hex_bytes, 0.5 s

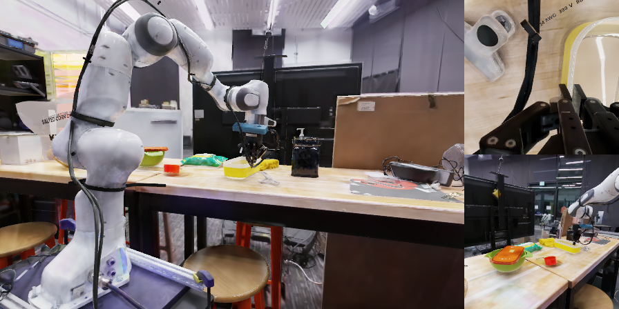R 82 175 1022, -8 100 4, -91 -9 41, 10. Camera 232, 0 13 99, 100 -1 0

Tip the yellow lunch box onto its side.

8088256379DB860874FFF
